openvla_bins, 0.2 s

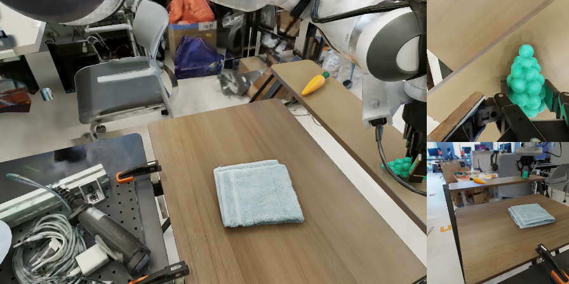R 379 51 525, 21 77 61, 35 -64 68, 43. Camera 531, 0 -73 -69

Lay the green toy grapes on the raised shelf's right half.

128 128 128 128 128 128 7
